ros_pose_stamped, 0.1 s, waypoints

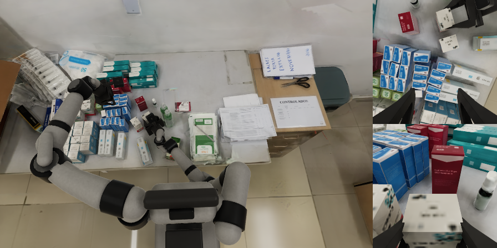R 484 202 68, 78 57 -25, 59 -81 0, 44. L 475 326 298, 8 -25 -97, -95 -30 0, 47. Camera -41 -17 1161, 40 0 -91, -2 -100 -1
right_pose: {position: {x: 0.4841, y: 0.2018, z: 0.0683}, orientation: {x: -0.753, y: -0.245, z: -0.581, w: 0.189}}
right_gripper: {position: 0.0438}
left_pose: {position: {x: 0.4753, y: 0.3263, z: 0.2977}, orientation: {x: 0.798, y: -0.588, z: 0.105, w: 0.077}}
left_gripper: {position: 0.0472}

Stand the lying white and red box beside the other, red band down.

right_pose: {position: {x: 0.4840, y: 0.2021, z: 0.0682}, orientation: {x: -0.754, y: -0.248, z: -0.578, w: 0.187}}
right_gripper: {position: 0.0413}
left_pose: {position: {x: 0.4753, y: 0.3264, z: 0.2975}, orientation: {x: 0.795, y: -0.591, z: 0.107, w: 0.080}}
left_gripper: {position: 0.0486}
